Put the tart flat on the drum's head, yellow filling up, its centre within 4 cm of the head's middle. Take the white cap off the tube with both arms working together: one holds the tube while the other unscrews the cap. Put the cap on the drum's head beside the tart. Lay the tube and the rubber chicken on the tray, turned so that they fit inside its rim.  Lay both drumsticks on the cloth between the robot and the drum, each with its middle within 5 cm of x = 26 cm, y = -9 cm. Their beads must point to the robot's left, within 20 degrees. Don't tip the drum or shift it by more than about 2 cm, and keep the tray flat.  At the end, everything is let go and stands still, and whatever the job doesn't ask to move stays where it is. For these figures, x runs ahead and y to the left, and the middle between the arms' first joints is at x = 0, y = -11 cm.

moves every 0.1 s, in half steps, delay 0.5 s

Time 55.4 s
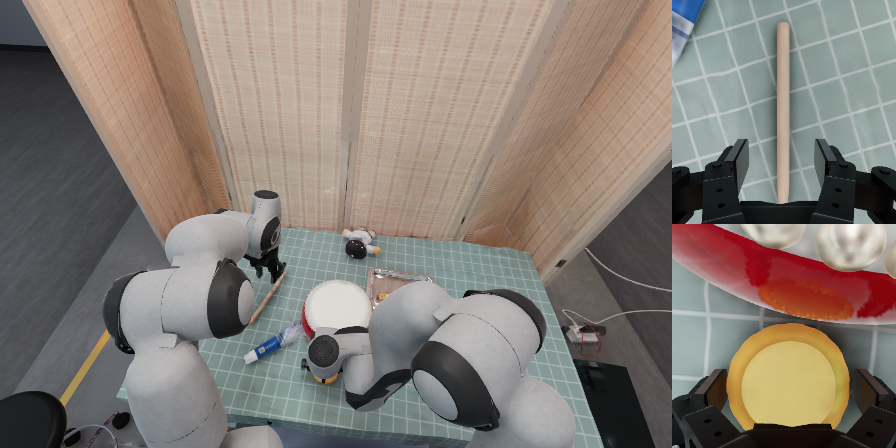C547 R500762340502598521600500494085e553609297 L447735405491598481409500542045e442613315

R503502500500500500482
R503502500500500500482
R501500496500500500482
R501496493
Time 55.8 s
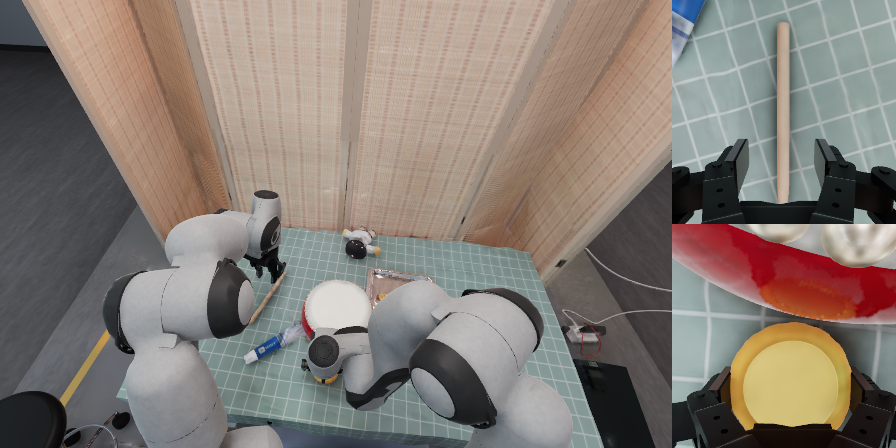C547 R499762340501598521600500494070e553609298 L447735405491598481409500542045e442613315

R500492484
R499488479
R496476479
R496470482
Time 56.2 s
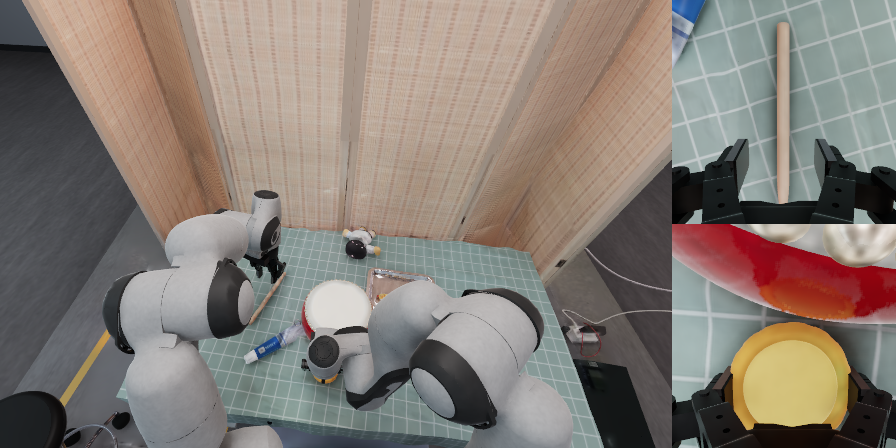C547 R499762340501598521600500494068e553609297 L447735405491598481409500542045e442613315

R498452486
R502440488
R504456495
R504484495
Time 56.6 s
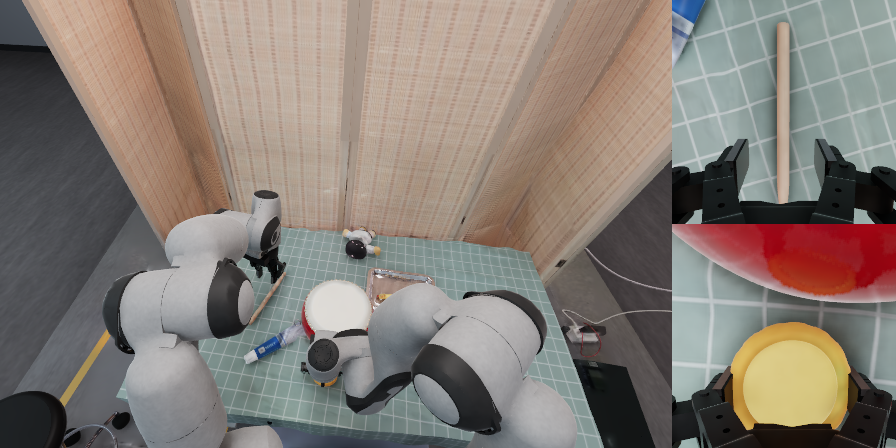C547 R499761338501598521600500494068e553608295 L447735405491598481409500542045e442613315

R502506497
hold
R499496504
hold
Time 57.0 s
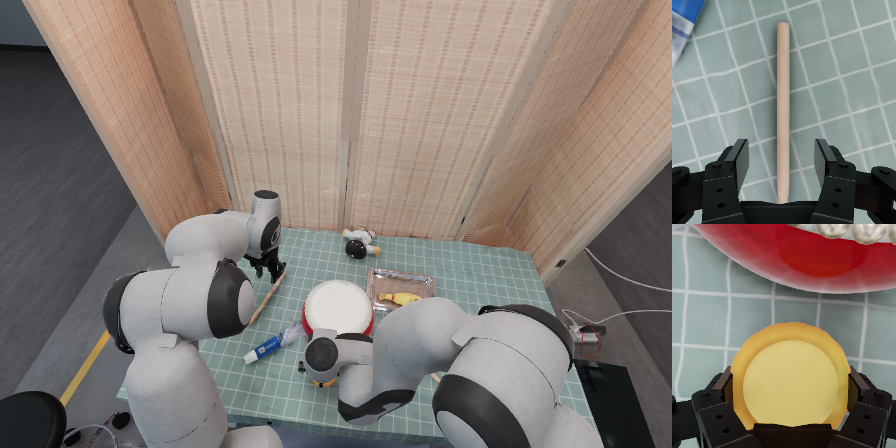C547 R498751335501598521600500494068e556604286 L447735405491598481409500542045e442613315

hold
hold
hold
R488480503 L500520497
